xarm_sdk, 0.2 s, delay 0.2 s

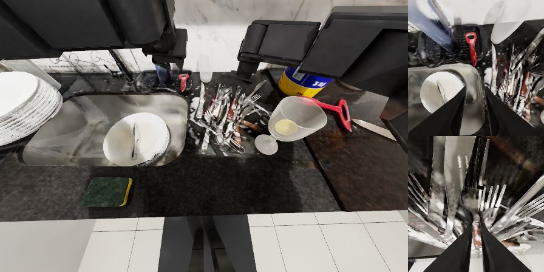R 598 -120 17, -23 10 -97, -40 -92 0, 14. L 581 108 155, 43 -4 -90, -9 -100 0, 36. Base. Camera 215 25 357, 50 -2 -87, -1 -100 1
right.set_servo_cartesian([598.4, -120.5, 16.7, -179.9, 14.9, -23.5])
right.set_gripper_position(121)
left.set_servo_cartesian([580.9, 108.1, 155.1, -179.7, -25.5, -5.3])
left.set_gripper_position(303)
base.move(0.0, 0.0, 0.0)

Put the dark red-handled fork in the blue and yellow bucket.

right.set_servo_cartesian([597.8, -120.2, 21.8, -179.9, 15.0, -23.1])
right.set_gripper_position(74)
left.set_servo_cartesian([581.0, 108.1, 155.1, -179.7, -25.5, -5.3])
left.set_gripper_position(305)
